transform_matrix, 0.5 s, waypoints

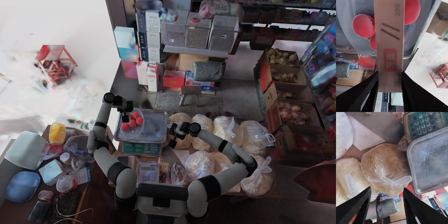R 411 -54 279, 20 6 -98, 34 93 13, 48. L 566 304 285, 30 8 -95, -20 98 1, 33. Camera -113 -14 1318, 55 3 -83, 8 -100 2
right matrix: -0.920 0.340 0.198 0.411 0.358 0.932 0.064 -0.054 -0.162 0.129 -0.978 0.279; gripper: 0.048
left matrix: -0.932 -0.203 0.302 0.566 -0.189 0.979 0.075 0.304 -0.311 0.013 -0.950 0.285; gripper: 0.033

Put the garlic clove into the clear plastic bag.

right matrix: -0.919 0.340 0.197 0.411 0.358 0.931 0.063 -0.054 -0.162 0.129 -0.978 0.279; gripper: 0.050
left matrix: -0.939 -0.164 0.303 0.567 -0.156 0.986 0.052 0.290 -0.308 0.001 -0.951 0.286; gripper: 0.023
